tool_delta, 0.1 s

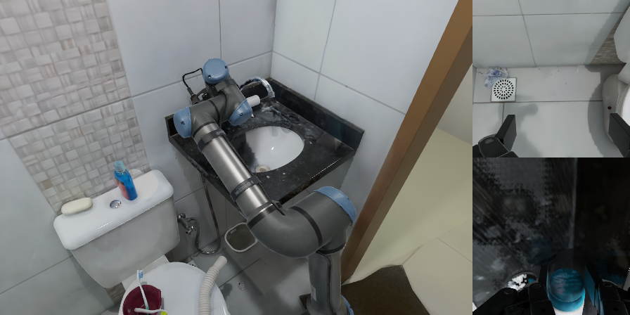R -50 658 971, 2 84 55, -52 -46 72, 37. L -580 771 186, -29 88 38, 80 0 60, 87. Camera 701, 0 68 74, 100 -1 0

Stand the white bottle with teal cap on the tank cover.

R504507487500500500463 L500500500500500500501
